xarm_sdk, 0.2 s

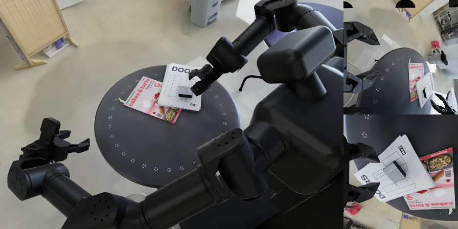R 477 -150 69, 51 -10 -86, 86 13 49, 61. L 539 444 139, 41 -58 -71, -88 -46 -13, 76. Camera -59 484 981, 43 -38 -82, -66 -75 0
right.set_servo_cartesian([477.2, -149.8, 68.5, 150.2, 8.7, 93.8])
right.set_gripper_position(480)
left.set_servo_cartesian([538.8, 444.4, 139.3, -169.6, -44.0, -69.6])
left.set_gripper_position(601)

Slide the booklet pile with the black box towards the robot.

right.set_servo_cartesian([491.7, -177.9, 63.3, 151.1, 18.2, 98.5])
right.set_gripper_position(521)
left.set_servo_cartesian([538.8, 444.4, 139.3, -169.7, -44.0, -69.5])
left.set_gripper_position(596)
